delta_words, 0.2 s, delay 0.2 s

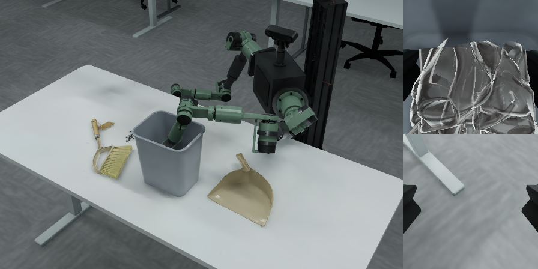R -386 1776 2458, -73 66 -17, -22 1 98, 75. L -179 1326 1569, -35 91 23, 54 0 84, 73. Base. Head 41 17. Camera 1357, 0 59 81, 100 0 0

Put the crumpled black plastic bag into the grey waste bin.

L up 9 tipleft 1 open 3 B500500500 E500500
